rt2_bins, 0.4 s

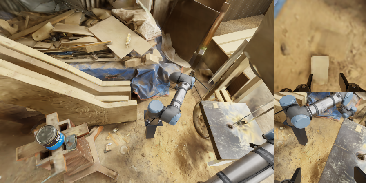R 429 -59 1005, -24 52 -82, 90 43 1, 87. L 470 838 47, 0 0 -100, 88 47 0, 47. Camera -155 -246 1698, 1 58 -82, 100 -2 0

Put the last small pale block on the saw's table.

0 128 128 128 128 128 128 0 126 128 122 128 126 125 119
